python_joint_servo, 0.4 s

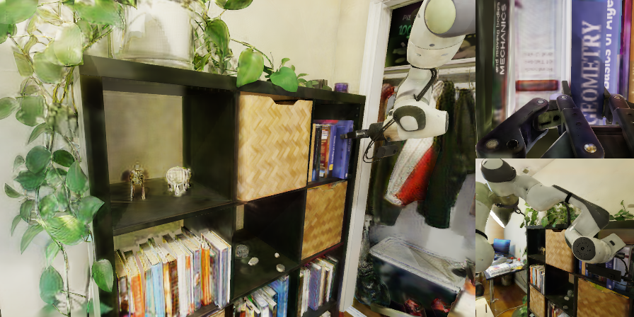R joints -140 -26 99 -132 133 117 -131, 602 -320 -186, 97 -2 -23, 2 100 0, 30. Camera 79 696 -103, 77 -61 -19, -62 -79 3
arm.servo_j([-2.443, -0.457, 1.723, -2.309, 2.325, 2.047, -2.282])
arm.gripper.move(0.030)

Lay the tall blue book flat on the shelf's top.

arm.servo_j([-2.098, -0.451, 1.361, -2.228, 1.895, 2.275, -1.882])
arm.gripper.move(0.000)
